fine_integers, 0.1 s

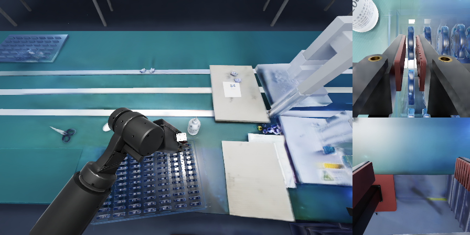R 444 -434 115, 1 1 -100, 1 -100 -1, 86. L 675 134 60, 12 -41 -90, -99 -13 -8, 11. Camera 508 165 641, 46 1 -89, 1 -100 -1
44399,-43394,11482,-31312,-121,-83,8560,67470,13421,6006,21317,-19065,5478,1125

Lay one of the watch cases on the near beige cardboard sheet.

44580,-43300,11581,-31314,-121,-75,8560,67473,13286,5258,21362,-19039,5391,1332
